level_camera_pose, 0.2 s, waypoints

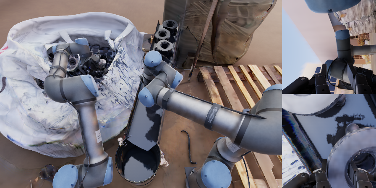R 31 694 610, -4 96 27, 72 22 -66, 35. L -214 534 626, 63 -37 -68, 36 92 -16, 36. Camera 1148, -2 78 63, 100 2 0
R508673403496596527572522434035 L447634407563463432536592484036

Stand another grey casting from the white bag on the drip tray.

R507674403499597524572518433000
